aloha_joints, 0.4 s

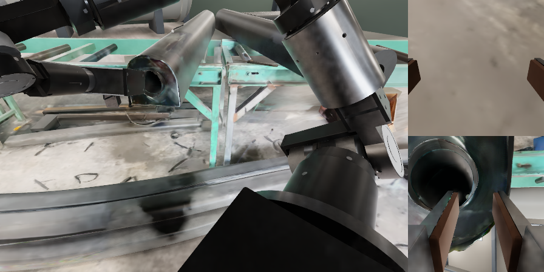R joints 48 102 -21 -79 89 119 -57, 540 -291 838, 53 -77 -37, 83 56 2, 23. L joints -81 -88 104 -100 16 46 -20, 634 470 173, 74 2 -67, 1 -100 -1, 74. Torso joints 135. Base. Head -52 37. Camera 109 -46 1017, 50 -63 -60, -78 -63 1
[-1.416, -1.539, 1.811, -1.754, 0.281, 0.801, -0.357, 1.00, 0.845, 1.777, -0.369, -1.384, 1.562, 2.083, -1.000, 0.31, 0.135, 0.000, 0.000, 0.000, -0.903, 0.644]

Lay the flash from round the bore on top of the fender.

[-1.416, -1.539, 1.811, -1.754, 0.281, 0.801, -0.357, 1.00, 0.712, 1.834, -0.441, -1.679, 1.443, 2.339, -0.706, 0.31, 0.135, 0.000, 0.000, 0.000, -0.902, 0.643]
